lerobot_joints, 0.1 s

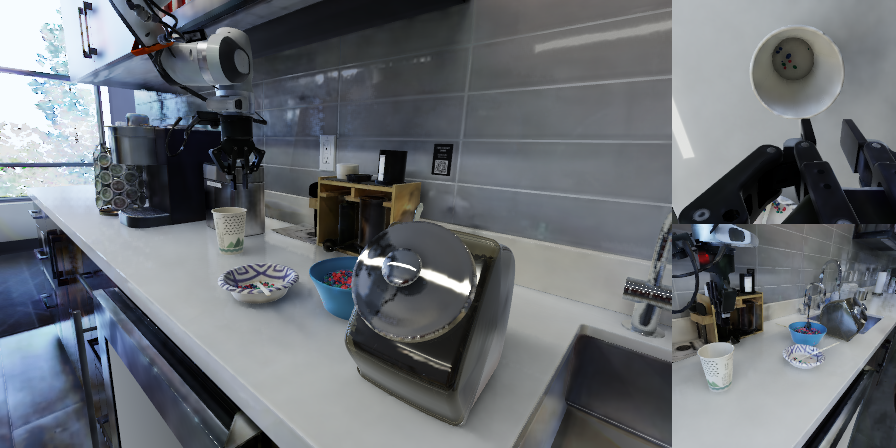R joints -1 20 20 -93 -8 113 136, 636 176 180, 0 -1 -100, 90 -43 0, 26. Camera -6 -442 280, 86 46 -22, 48 -88 3
{"j1.pos": -1.2, "j2.pos": 19.6, "j3.pos": 19.8, "j4.pos": -93.0, "j5.pos": -7.9, "j6.pos": 112.8, "j7.pos": 135.5, "grip.pos": 30}

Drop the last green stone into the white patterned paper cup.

{"j1.pos": -1.4, "j2.pos": 18.7, "j3.pos": 19.8, "j4.pos": -94.3, "j5.pos": -7.3, "j6.pos": 112.8, "j7.pos": 134.4, "grip.pos": 30}
